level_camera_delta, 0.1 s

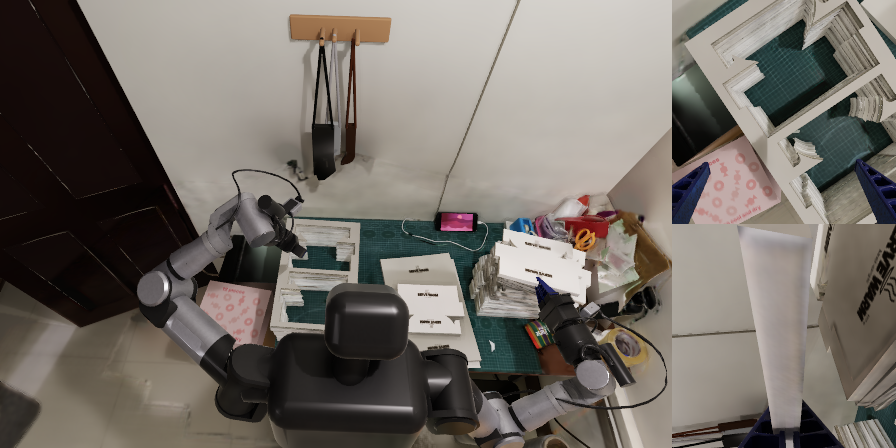R 589 1015 484, -10 12 99, 1 99 -12, 7. L -122 1024 602, 25 91 34, 81 0 -59, 103. Camera 1368, 1 84 55, 100 -2 0

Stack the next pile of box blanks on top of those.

R444490527489486497493 L500500500500500500501
